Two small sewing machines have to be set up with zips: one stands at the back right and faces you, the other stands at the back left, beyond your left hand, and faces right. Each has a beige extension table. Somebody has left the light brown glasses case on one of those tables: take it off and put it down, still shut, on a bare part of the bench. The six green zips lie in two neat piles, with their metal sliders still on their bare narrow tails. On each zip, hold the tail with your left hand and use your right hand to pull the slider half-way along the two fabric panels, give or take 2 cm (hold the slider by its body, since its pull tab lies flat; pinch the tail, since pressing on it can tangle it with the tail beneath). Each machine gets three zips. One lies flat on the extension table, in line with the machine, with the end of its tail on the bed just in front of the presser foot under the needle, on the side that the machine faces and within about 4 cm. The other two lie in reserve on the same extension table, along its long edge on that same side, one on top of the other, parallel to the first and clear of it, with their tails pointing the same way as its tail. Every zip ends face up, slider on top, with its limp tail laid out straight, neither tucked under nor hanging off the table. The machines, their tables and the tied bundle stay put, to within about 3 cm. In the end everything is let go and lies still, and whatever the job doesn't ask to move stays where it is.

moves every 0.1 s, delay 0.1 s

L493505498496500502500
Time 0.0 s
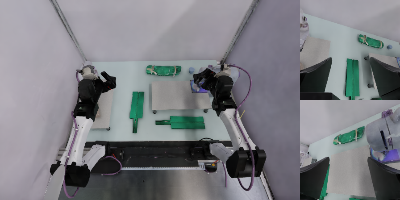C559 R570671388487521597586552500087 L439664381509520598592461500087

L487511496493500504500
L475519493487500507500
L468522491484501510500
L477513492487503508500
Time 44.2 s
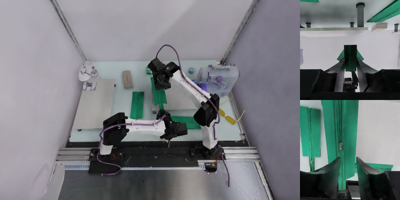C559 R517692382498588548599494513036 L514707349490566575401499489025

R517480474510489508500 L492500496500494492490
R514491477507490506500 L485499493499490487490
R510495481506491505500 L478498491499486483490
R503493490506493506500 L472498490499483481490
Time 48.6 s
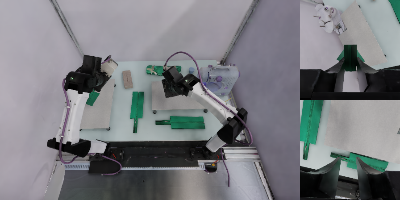C559 R526687370485582555597500526036 L430656367491574567576549457025

L475494496502491484490
L476495495503491482490
L480497496502493484490
L476496494503492484490
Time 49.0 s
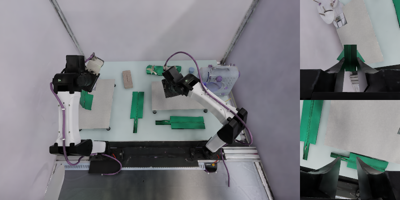C559 R526687370485582555597500526036 L418655364490575566587538470025

L478496494504493483490
L481497496504495484490
L476498494504493484490
L479498495504496484490
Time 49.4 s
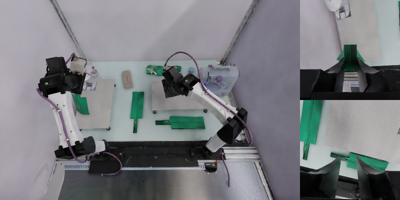C559 R526687370485582555597500526036 L408655360490575565595526485025

L479499496504497485490
L479500497504498486490
L486502501504501488490
L488502502504502489490
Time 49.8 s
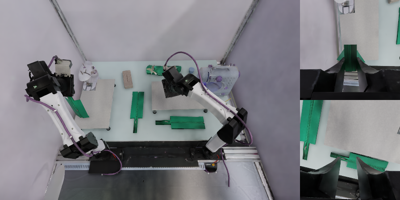C559 R526687370485582555597500526036 L399655355491575566599514498025

L491500504504503491490
L493499505504504493490
L494499505504504494490
L495500505504504494490
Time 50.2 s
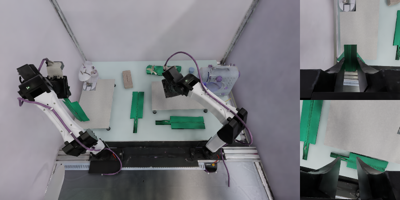C559 R526687370485582555597500526036 L394656353494575566600506503025

L494500505504504495490
L495499506504504495490
L496499506504504496490
L496499506504504496490
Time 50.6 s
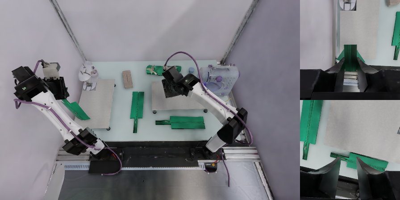C559 R526687370485582555597500526036 L392656352495575566600502505025

L498499507503505497490
L499499508503505498490
L500499509503505498490
L500499508504505498490
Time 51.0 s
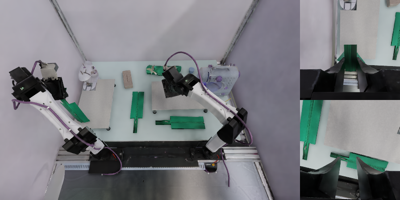C559 R526687370485582555597500526036 L391656351496575566600501506025

L500499508504505498490
L500499508504505498490
L500499508503505499490
L500499506502503499490
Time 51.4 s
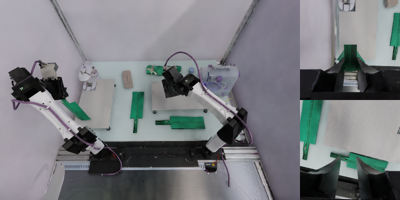C559 R526687370485582555597500526036 L391656352498574567600499504025

L500498504
L500497502
L499497501
hold
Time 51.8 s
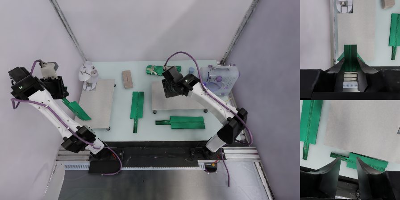C559 R526687370485582555597500526036 L392656353501573568600498501025

hold
hold
hold
hold
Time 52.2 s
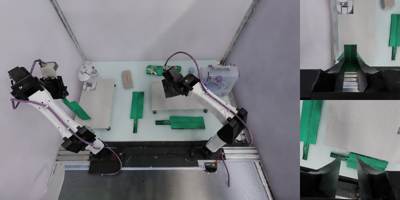C559 R526687370485582555597500526036 L392656353501573568600498501025

hold
hold
hold
R489503497499502500480 L499507501
R479507493497504499480 L498513503
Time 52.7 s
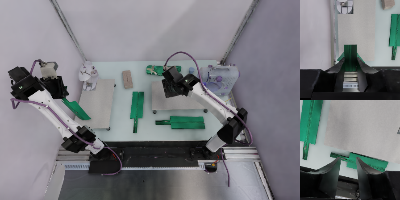C559 R526687370485582555597500526033 L391656354500573569600498501025

R467512489496506499485 L499517508500500500490
R459518485494508499500 L501518512501500500490
R461520484493510499500 L502514516
R463519485493512499500 L502511523504499501490
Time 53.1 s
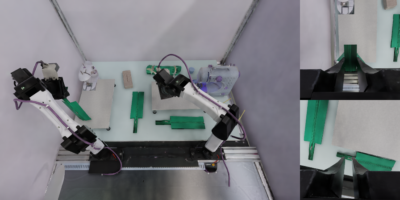C559 R515689367487584553597499524016 L390660356501572569600498500025

R464518485493512499500 L501513526504498500490
R466518484494512498500 L498515529504497499490
R466520483493512498500 L497521532504497499490
R466522482493512498500 L497525535503496499490
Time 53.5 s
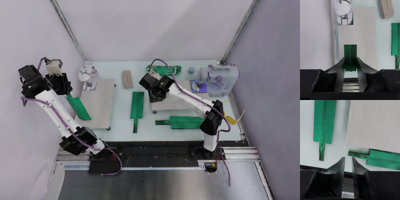C559 R502694363492587549599500516016 L392660365502566575600500498025

R468522482493512498500 L496529536503496498490
R468523482493512498500 L496534535502495498490
R469524481493512497500 L494539533501494497490
R470524482493511497500 L495539534502494497490
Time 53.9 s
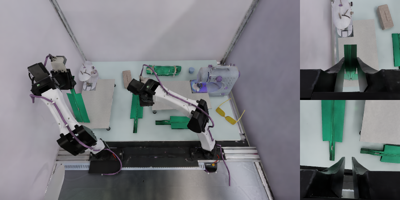C559 R489700359495589544600502508016 L392664377502560580600501497025

R472528481493510497500 L494532538506495499490
R474531481493510496500 L495527539509496501490
R476531480493509496500 L495526538510496501490
R480537482495507497500 L494528537510496501490
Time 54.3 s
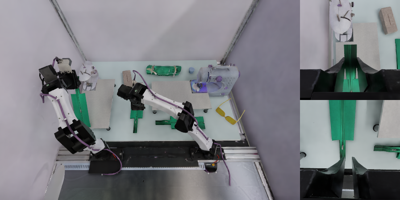C559 R478707356498591541600502500016 L392675386502557582600498498025

R488544483495505496500 L495530536511496501490
R494546485496504496500 L495530534511496501490
R492543490497503499500 L496533533512496501490
R491544493 L495534532512496501490
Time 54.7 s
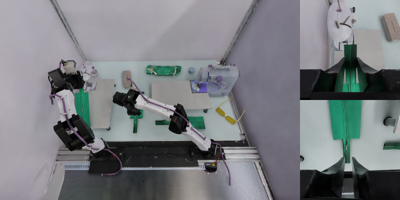C559 R474718352503592538600499496016 L391685395502551586600498498025

R492540494 L496531528512496501490
R493534494 L496533526512497501490
R493528494 L497533524513497501490
R496526493 L497531521513497501490
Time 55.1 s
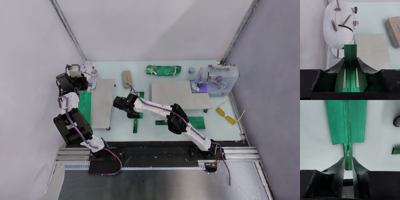C559 R472728352503593538600499494016 L391697402502544590600498499025

R498522493 L499533518513497501490
R499518493 L499529516513498501490
R500515493 L500519513512498501490
R501512492 L500516510509498501490
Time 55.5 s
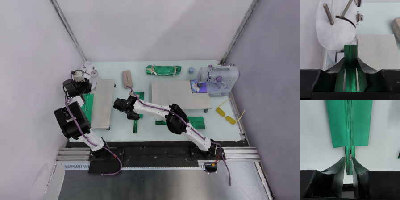C559 R471732353502592538600500494016 L390709407501536593600499499024

R503512491498500498500 L500519506505497500490
R504511491498500497500 L501524503502497499490
R504511491497500497500 L502528501499497498490
R504510491498500497500 L503529498497497497490
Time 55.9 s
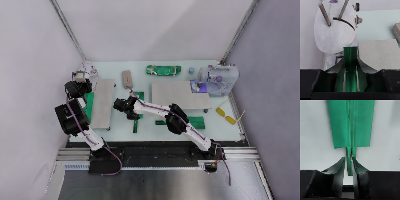C559 R470733353501592539600501494016 L390710410502527596600502498025

R505510492498500497500 L501529496496496497490
R505509493498500497500 L501529495495495497490
R502505497 L500529494495495497490
L499528494496495497490
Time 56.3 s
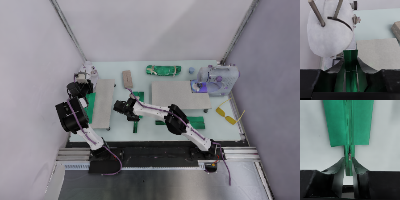C559 R471735351503593538600499494016 L391714412503526596600502497025

L500524494497495497490
L500515495499496498490
R500498500 L500508496499496499490
R500497501 L500506496499497499490
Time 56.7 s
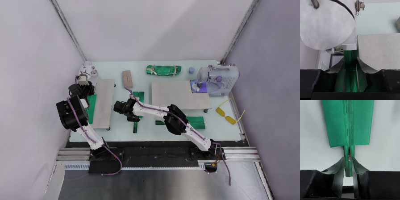C559 R471736350504593537600498494016 L391719411502529596600500498025

R499497501 L500507495499497499490
R499497501 L501507495499497499490
R499497501 L501507495499497499490
R499497501 L501506496499497499490
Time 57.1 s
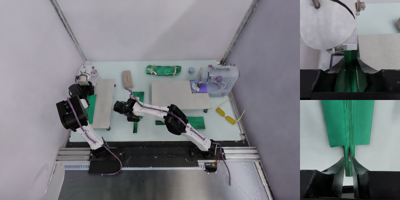C559 R471736350504593537600498494016 L391719411501529596600500499025

R499497501 L501504498
R499497501
R499497501
R500498501
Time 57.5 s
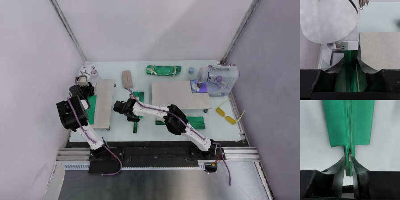C559 R471736350503593537600499494016 L390720410498530596600500502025

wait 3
L501500500500501500490
L500500500500502500490
L500500500500503500490
L500500500500505500490
L501500500500506500490
L499500500500506500490
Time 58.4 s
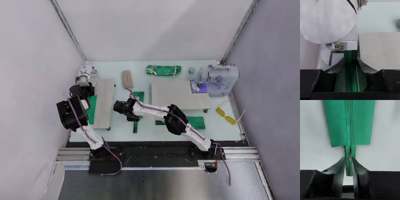C559 R471735350503593537600499494016 L391720410500529596600499500025

L497500500499505500490
L496500501499504501490
L495500501499503501490
L495500502499503501490
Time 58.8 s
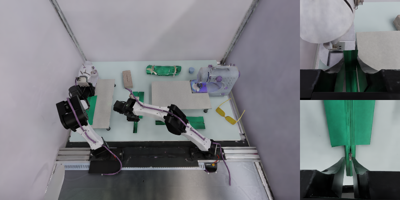C559 R471735350503593537600499494016 L392720410504529596600498497025

L495500502
L496500501
hold
hold
